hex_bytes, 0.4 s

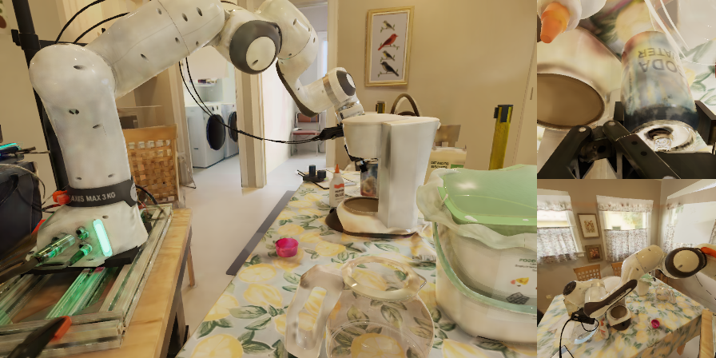R 325 248 975, 29 89 -35, 80 -2 61, 64. Camera 383, -1 27 96, 100 4 0

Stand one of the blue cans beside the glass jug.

7FC7DC7858037FA805464
